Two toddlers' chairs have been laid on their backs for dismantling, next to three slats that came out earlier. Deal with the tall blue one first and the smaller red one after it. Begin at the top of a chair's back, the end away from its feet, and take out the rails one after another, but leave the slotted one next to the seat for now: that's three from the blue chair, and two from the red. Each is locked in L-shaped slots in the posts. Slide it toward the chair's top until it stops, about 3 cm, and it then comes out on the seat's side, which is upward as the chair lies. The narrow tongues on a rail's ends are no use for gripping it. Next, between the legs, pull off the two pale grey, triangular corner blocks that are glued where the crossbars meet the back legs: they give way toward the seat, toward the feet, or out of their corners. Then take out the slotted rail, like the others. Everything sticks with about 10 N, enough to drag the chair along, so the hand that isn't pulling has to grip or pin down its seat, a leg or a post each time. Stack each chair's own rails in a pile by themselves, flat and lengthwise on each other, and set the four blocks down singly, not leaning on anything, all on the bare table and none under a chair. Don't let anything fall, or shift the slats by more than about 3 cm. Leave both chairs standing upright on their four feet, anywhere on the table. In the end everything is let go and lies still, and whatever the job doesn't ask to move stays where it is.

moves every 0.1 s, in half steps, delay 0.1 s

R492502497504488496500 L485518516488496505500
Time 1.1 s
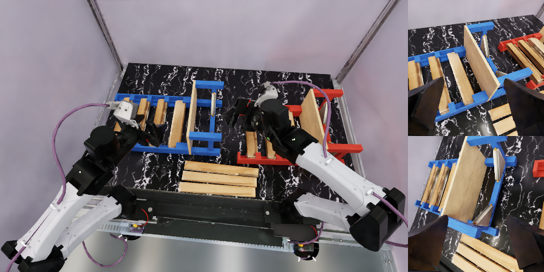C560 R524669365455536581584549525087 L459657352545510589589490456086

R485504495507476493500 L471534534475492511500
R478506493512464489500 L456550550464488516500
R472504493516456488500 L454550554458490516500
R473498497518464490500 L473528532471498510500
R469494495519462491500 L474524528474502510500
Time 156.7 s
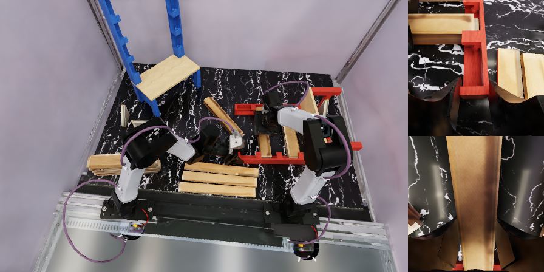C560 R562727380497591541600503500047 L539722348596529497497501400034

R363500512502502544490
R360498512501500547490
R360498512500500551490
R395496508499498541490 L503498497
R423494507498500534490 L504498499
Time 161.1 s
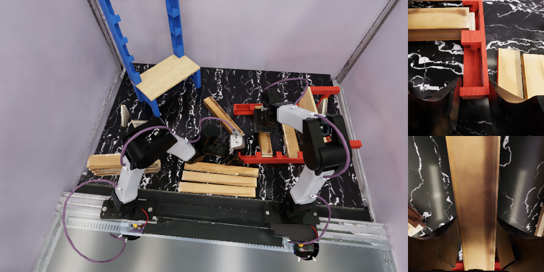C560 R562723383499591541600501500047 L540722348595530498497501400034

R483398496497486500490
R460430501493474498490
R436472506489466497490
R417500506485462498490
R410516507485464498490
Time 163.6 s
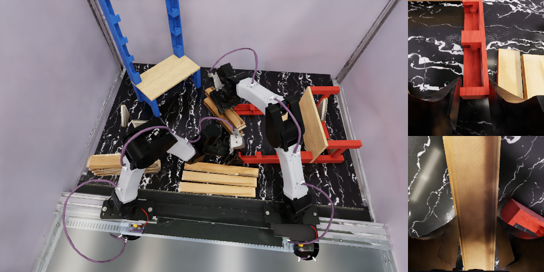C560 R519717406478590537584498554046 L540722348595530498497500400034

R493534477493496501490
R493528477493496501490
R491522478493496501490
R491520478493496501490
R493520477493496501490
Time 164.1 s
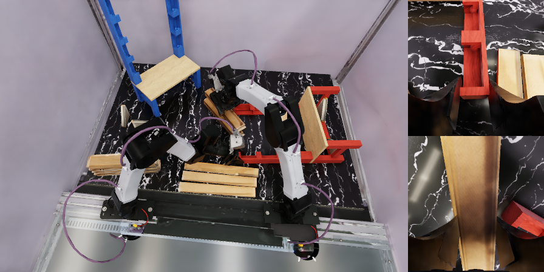C560 R519719406478590537584498554046 L540722348595530498497500400034

R493520477493496501490
R493518477493496501490
R494508484496496501490
R494506487
R494506487
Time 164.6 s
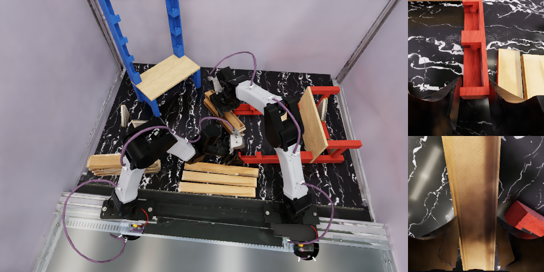C560 R519720405478591536584499555046 L540722348595530498497500400034

R494506487
R495506488
R495506488
R495506488
R495506488
R495506488
R495506488
R496506490
R496506490
R496506490
R496506490
R496504490
R496504490
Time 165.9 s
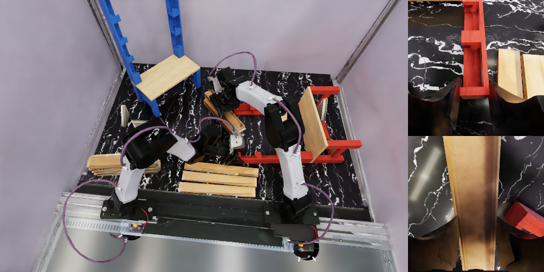C560 R519720405477590536583499556046 L540722348595530498497500400034

R496504490
R498504491
R498504491
R498504491
R498504491
R491498487
R484492482
R483494481
R487498485
R506498500499506499490
R522496515501510499490
R526496520501510499525
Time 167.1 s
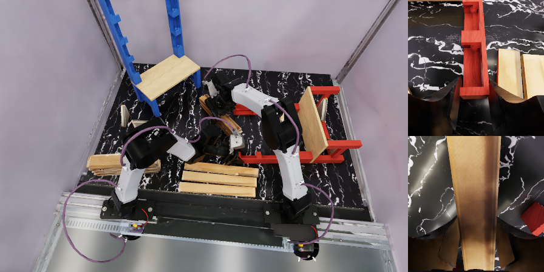C560 R514721400475591532580501560046 L540722348595530498497500400034

R524496518501510499525
R524496518501510499524
R531494526506512495500
R538492533509514492500
R540492536509514492500
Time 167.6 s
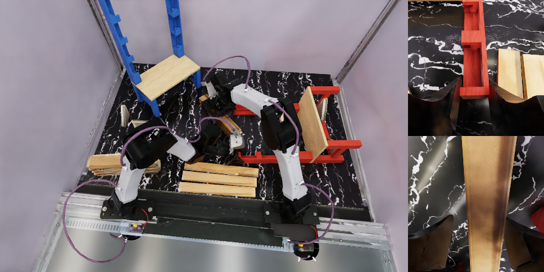C560 R512722398472592529579505561070 L540722348595530498497500400034

R538492536509514492500
R531454532507512493500
R528416529507510493500
R523390523507508496500
R520382517509508498500
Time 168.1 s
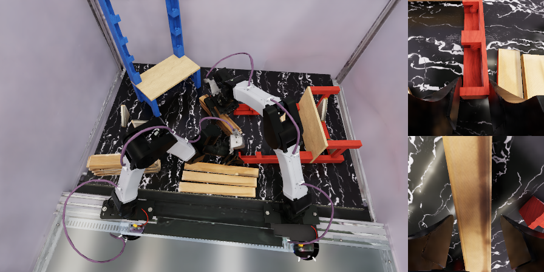C560 R515717401475592531582503557070 L540722348595530498497500400034

R547406504506510498500
R574418499506514498500
R586422501508516500500
R596422503513516502500
R595430498511512501500
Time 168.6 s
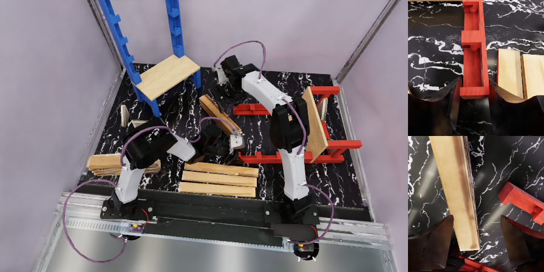C560 R524705403477591533586503551070 L540722348595530498497500400034

R592438498510510502500
R564454499508504500500
R564456497508502500500
R567458494508502500500
R578454492510502502500
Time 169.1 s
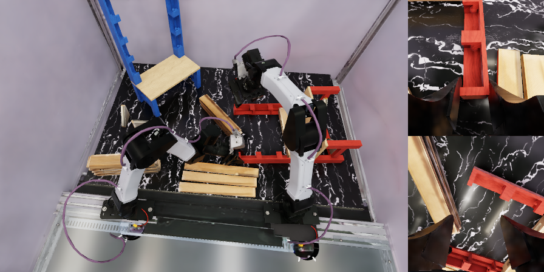C560 R540699403481591538591502542070 L540722348595530498497500400034

R560454495510500502500
R567450497511500503495
R565454495511500503495
R574456490510500502500
R557460492510498502500
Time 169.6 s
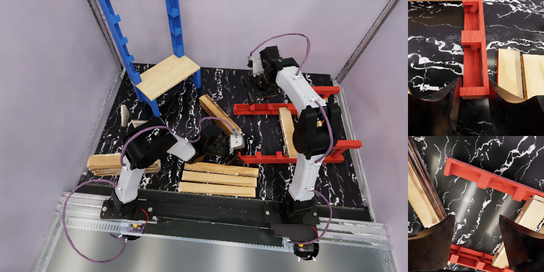C560 R554694403482589541593502537066 L540722348595530498497500400034

R563458492510500502500
R564460491510498502500
R574460487510500502500
R557464489510498502500
R563462490510500502492
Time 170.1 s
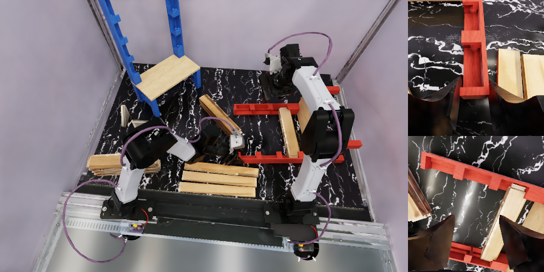C560 R568691403484588544595502531066 L540722348595530498497500400034

R563462490511498503492
R572462487511498503494
R557466489510498502500
R562466488511498501500
R559466488511498501500
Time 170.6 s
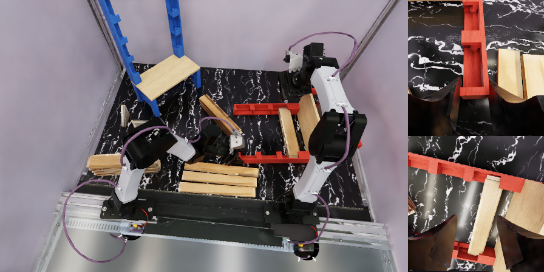C560 R583687402486587548597502525059 L540722348595530498497500400034

R569464487513498502500
R554466489513498502500
R560466489514500501492
R560466492516498500492
R570466491517498501494
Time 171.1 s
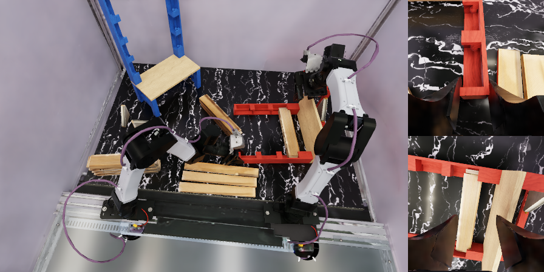C560 R596686400487585550598503519054 L540722348595530498497500400034

R556468493516498500500
R563472495516500500500
R561474499518498500500
R572476500521500500500
R558478505518498500500
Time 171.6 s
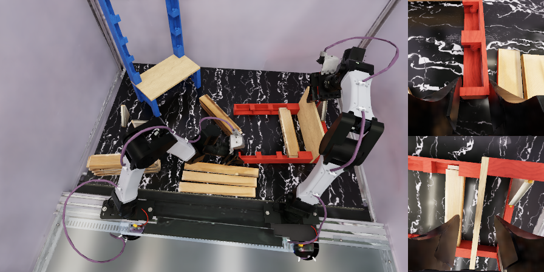C560 R609685397489584553599504514051 L540722348595530498497500400034

R560494508519500497495
R556512512519500497495
R561528515521500497500
R563546516520504496500
R561556523522506494500
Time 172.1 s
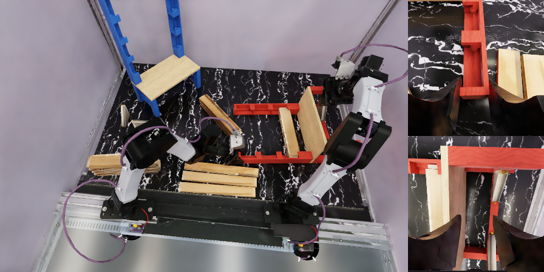C560 R622689394492581558600505507047 L540722348595530498497500400034

R550562533523504493500
R534566547523504493500
R528568558523504493500
R521548556520502493500
R518540556517500493500
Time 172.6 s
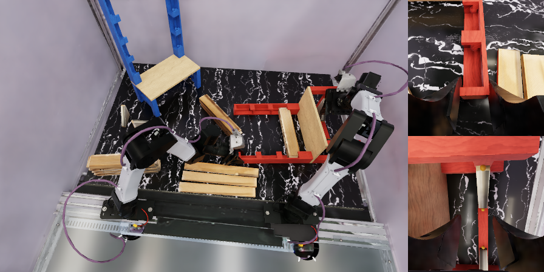C560 R629705396496579561600504501047 L540722348595530498497500400034

R512530556517500493500
R508530554515498492500
R500524543512498495500
R499522538509496495500
R499516535509498495500
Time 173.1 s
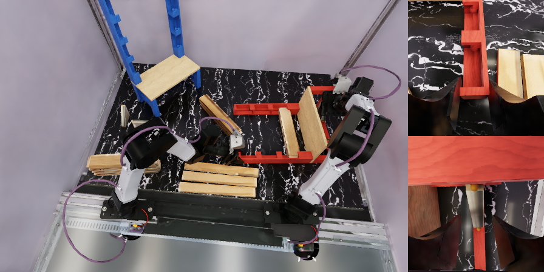C560 R630712401497576565600503500047 L540722348595530498497500400034

R501516534509498495500
R500518533506498495500
R500518530506498495500
R500516527506498495500
R501512528506498495500
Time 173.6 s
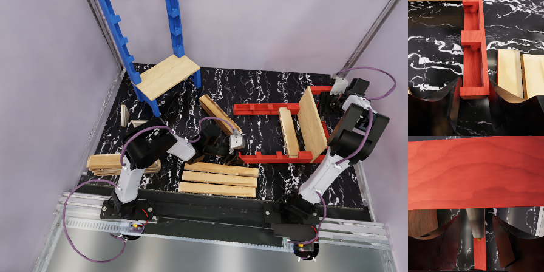C560 R630716404497576565600504501047 L540722348595530498497500400034

R500512527506498495500
R500508524506498495500
R500502521507498493500
R502496520507498493500
R500496518507498493500
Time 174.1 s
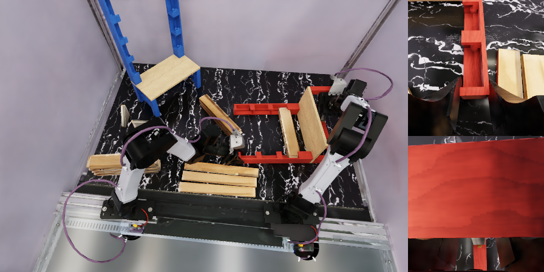C560 R630718405497576565600504500047 L540722348595530498497500400034

R499496517506498495500
R499496517506498495500
R499498514504498496500
R501498510
R501500504
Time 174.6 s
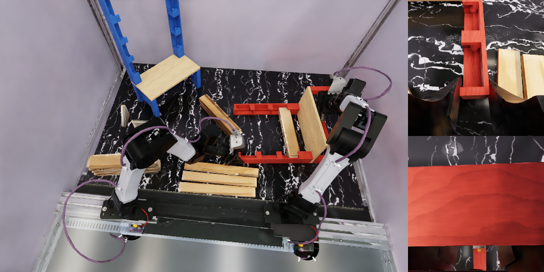C560 R630718407498574567600502501047 L540722348595530498497500400034

R501500504
R501502504
R501500504
hold
hold
hold
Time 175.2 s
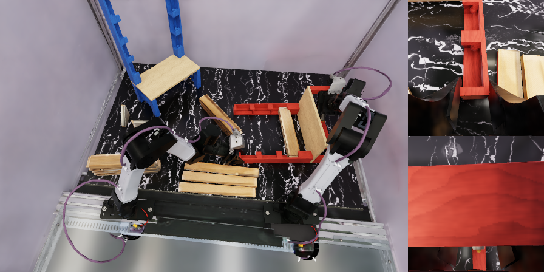C560 R630718407498574567600501501047 L540722348595530498498500400034

hold
R500500500500500500460
R500500500500500500460
R500498500500500500466
R499498499500500500484
